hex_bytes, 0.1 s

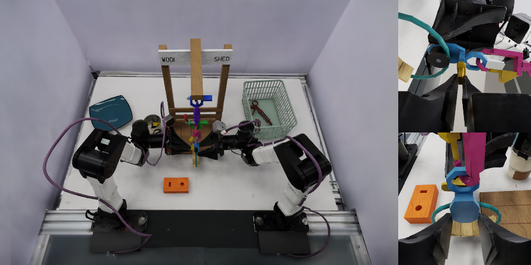R 15 837 422, -100 9 -3, -2 5 100, 33. L -35 808 413, 100 4 7, 3 -99 14, 6. Camera 956, 1 86 51, 100 -1 0

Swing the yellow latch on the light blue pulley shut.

800800800800800800FFF8037FB8017FA804899FFF
